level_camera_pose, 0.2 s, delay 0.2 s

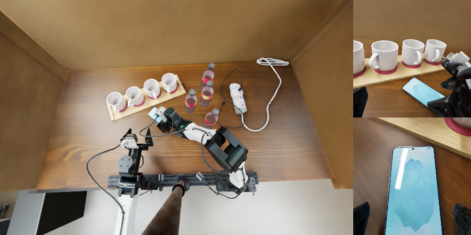R -112 840 301, -57 69 45, 62 0 78, 87. L -209 711 191, 6 11 99, 99 -16 -4, 94. Camera 879, -3 94 34, 100 4 0
R472710325443569545562500578087 L448678298506511599599484496094

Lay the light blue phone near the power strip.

R471710326443569545562500578086
